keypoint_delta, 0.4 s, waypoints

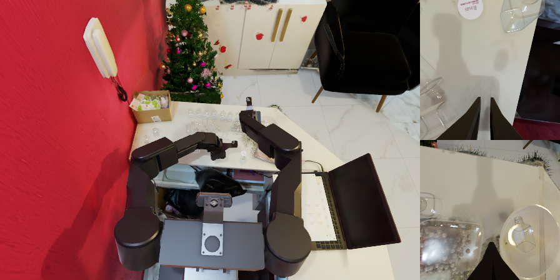R 234 1139 744, 30 86 42, 95 -30 -8, 0. L 74 1182 557, 37 93 0, 8 -3 -100, 11. Camera 1211, 1 88 48, 100 -1 0

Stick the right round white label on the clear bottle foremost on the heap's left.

R498500500500500500500500500 L532480495465513479449513526
